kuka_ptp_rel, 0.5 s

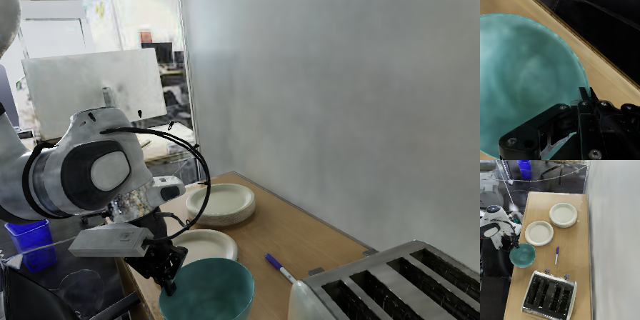R joints 15 14 -18 -153 -39 171 4, 427 -8 102, 12 -17 -98, -50 84 -21, 3. Camera 263 -455 525, 58 73 -36, 77 -64 -6

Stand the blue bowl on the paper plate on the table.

PTP_REL {A1 3.41, A2 3.09, A3 4.48, A4 5.90, A5 4.13, A6 -4.32, A7 3.25}
GRIP(0.0)
